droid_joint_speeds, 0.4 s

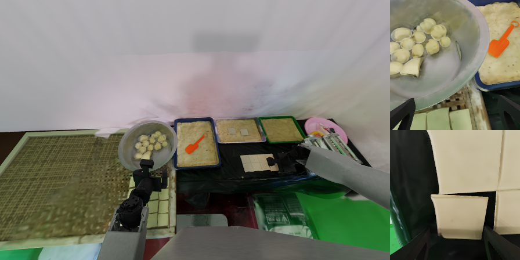R joints -24 -73 62 96 8 -22 54, 409 -453 12, 0 1 -100, 100 -2 0, 58. L joints -42 7 2 -140 5 46 2, 340 226 188, 78 -7 -62, -9 -100 0, 89. Torso joints -123. Base. Head 0 56. Camera 160 59 785, 55 -2 -83, -1 -100 2

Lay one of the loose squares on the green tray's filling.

[0.00, -0.01, 0.00, 0.01, 0.01, -0.01, -0.01, 0.49, 0.00, 0.00, 0.00, 0.00, 0.00, 0.00, 0.00, 0.01, 0.000, 0.000, 0.000, 0.000, 0.00, 0.00]
